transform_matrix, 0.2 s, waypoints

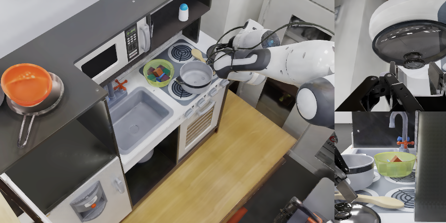R 766 -412 42, 64 -26 -72, 37 93 0, 52. Camera 226 446 1031, 40 -40 -82, -71 -71 0
matrix: -0.670 0.371 0.643 0.766 0.265 0.929 -0.259 -0.412 -0.693 -0.003 -0.721 0.042; gripper: 0.052

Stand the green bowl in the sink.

matrix: -0.668 0.373 0.644 0.762 0.267 0.928 -0.260 -0.409 -0.694 -0.001 -0.720 0.051
